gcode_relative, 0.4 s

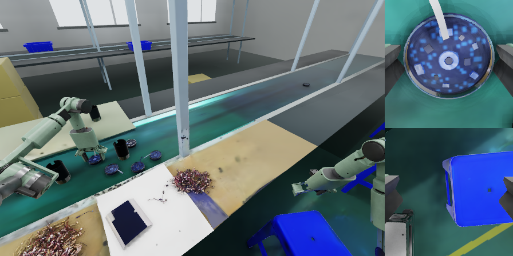R 497 -456 49, 28 -1 -96, 2 -100 1, 75. L 725 516 -4, 1 0 -100, 16 -99 0, 71. Base. Camera 102 1 648, 81 0 -58, 0 -100 0

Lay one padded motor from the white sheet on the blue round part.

T2 G91 G1 X-1.1 Y-0.2 Z2.7 A0.1 B0.5 C-0.1 S75.4
